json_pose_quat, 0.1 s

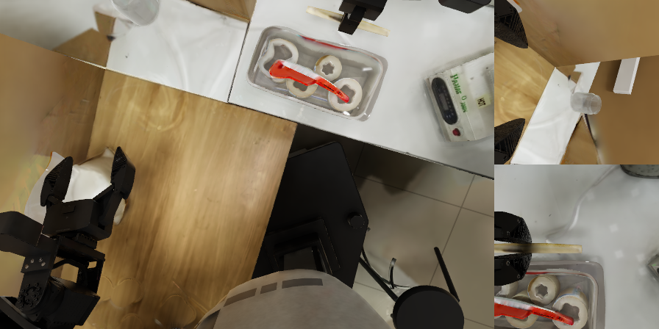R 429 -280 106, 0 0 -100, -77 63 0, 11. L 367 221 197, 79 -13 -60, -17 -99 -1, 92. Camera 281 -103 700, -6 15 -99, -35 -93 -12
{"right": {"position": [0.429, -0.280, 0.106], "rotation": [0.000, -0.429, 0.903, 0.001], "gripper": 0.011}, "left": {"position": [0.367, 0.221, 0.197], "rotation": [0.035, 0.892, -0.077, 0.444], "gripper": 0.092}}

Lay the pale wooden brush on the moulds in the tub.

{"right": {"position": [0.422, -0.265, 0.106], "rotation": [-0.001, -0.430, 0.903, 0.002], "gripper": 0.000}}
